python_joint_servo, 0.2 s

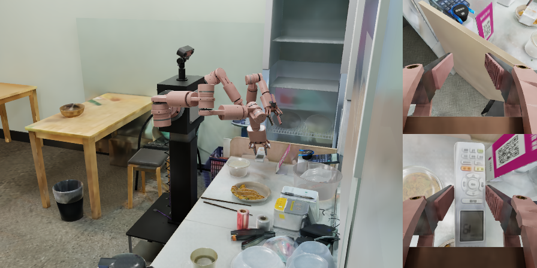R joints 8 54 -8 -68 123 60 -57, 515 -175 147, 8 48 -87, 99 6 12, 46. L joints -127 -91 108 -128 -28 108 -10, 535 173 205, 46 -56 -70, -77 -64 1, 49. Torso joints 50. Base. Camera 840 -1985 912, -32 88 -34, 94 34 0
right.servo_j([0.132, 0.934, -0.131, -1.189, 2.139, 1.051, -0.996])
right.gripper.move(0.046)
left.servo_j([-2.220, -1.592, 1.890, -2.235, -0.496, 1.887, -0.170])
left.gripper.move(0.049)
torso.move(0.050)
base.move(0.000, 0.000, 0.000)

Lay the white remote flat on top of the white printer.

right.servo_j([0.146, 0.849, -0.121, -1.228, 2.030, 1.019, -0.736])
right.gripper.move(0.035)
left.gripper.move(0.050)
